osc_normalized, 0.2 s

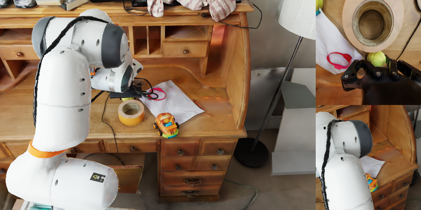R 620 -20 26, 22 3 -98, -12 99 0, 62. Camera -277 -248 957, 68 6 -73, 9 -100 0

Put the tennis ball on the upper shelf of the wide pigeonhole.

[0.033, 0.032, 0.206, 0.006, -0.075, 0.000, 0.49]
